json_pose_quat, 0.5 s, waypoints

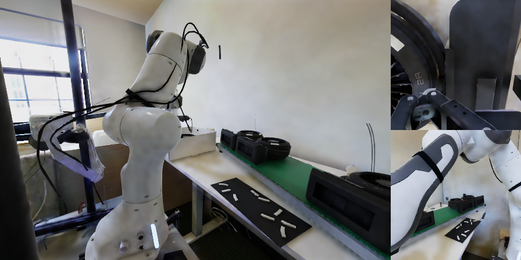R 300 558 98, -3 1 -100, -96 -27 3, 86. Camera -75 -438 381, 48 85 -20, 87 -49 1
{"arm": {"position": [0.300, 0.558, 0.098], "rotation": [0.006, 0.798, -0.603, -0.014], "gripper": 0.086}}

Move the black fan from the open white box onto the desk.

{"arm": {"position": [0.301, 0.565, 0.087], "rotation": [0.003, 0.795, -0.607, -0.005]}}
